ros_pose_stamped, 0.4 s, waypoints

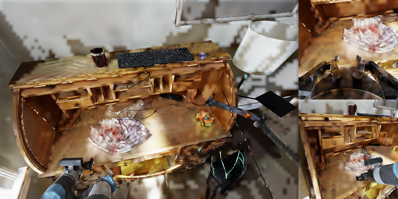R 520 287 245, 70 -9 -70, -17 -98 -4, 60. Camera 177 -14 1054, 66 -14 -74, -22 -98 -1
pose: {position: {x: 0.5203, y: 0.2871, z: 0.2452}, orientation: {x: 0.919, y: -0.087, z: 0.384, w: 0.015}}
gripper: {position: 0.0602}

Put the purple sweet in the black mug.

pose: {position: {x: 0.6315, y: 0.1627, z: 0.3645}, orientation: {x: 0.910, y: -0.111, z: 0.399, w: 0.009}}
gripper: {position: 0.0604}
